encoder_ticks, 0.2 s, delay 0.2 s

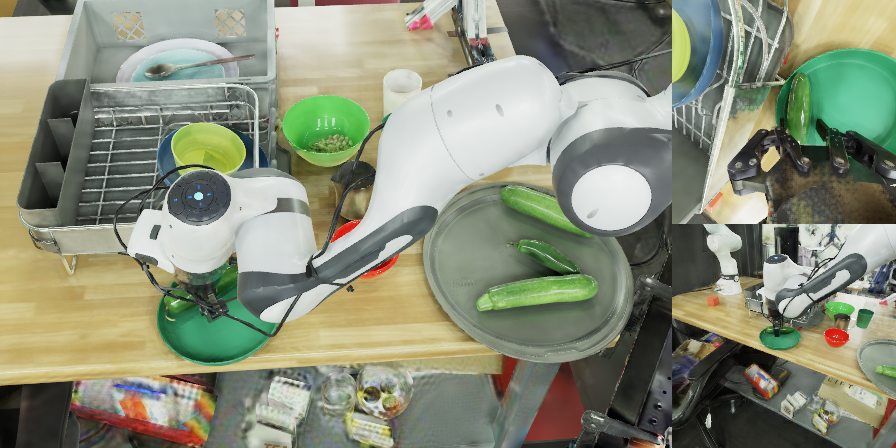R joints 10 70 17 -58 -42 136 -21, 791 234 23, 29 -17 -94, -84 43 -34, 58. Camera 285 673 941, 33 -56 -76, -86 -51 0
2156,2846,2238,1384,1571,3594,1804,58

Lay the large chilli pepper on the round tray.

2157,2852,2239,1401,1572,3593,1801,58
